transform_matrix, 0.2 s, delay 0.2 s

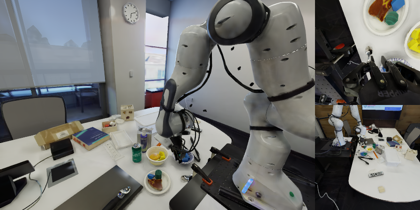R 328 56 124, -21 -8 -97, 95 -26 -18, 28. Camera -1 556 657, 68 -65 -34, -68 -73 4
matrix: 0.236 0.949 -0.208 0.328 0.963 -0.257 -0.080 0.056 -0.130 -0.182 -0.975 0.124; gripper: 0.028

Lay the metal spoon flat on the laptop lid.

matrix: 0.269 0.942 -0.199 0.308 0.957 -0.285 -0.055 0.007 -0.109 -0.176 -0.978 0.115
